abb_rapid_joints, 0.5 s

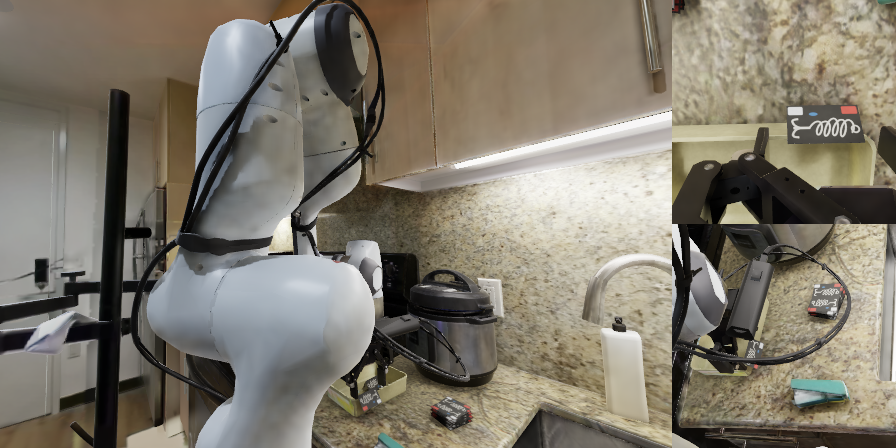R joints 28 0 3 -158 -1 157 -56, 334 198 54, 0 -2 -100, -100 3 0, 78. Camera -100 -287 404, 59 80 6, 81 -59 -4
MoveAbsJ [28.1,0.0,2.5,-157.8,-1.4,157.5,-55.7], vmax, fine, tool0;
g_MoveTo 77.7;

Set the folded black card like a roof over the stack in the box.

MoveAbsJ [28.7,-0.3,2.3,-158.2,0.8,157.8,-58.4], vmax, fine, tool0;
g_MoveTo 78.6;
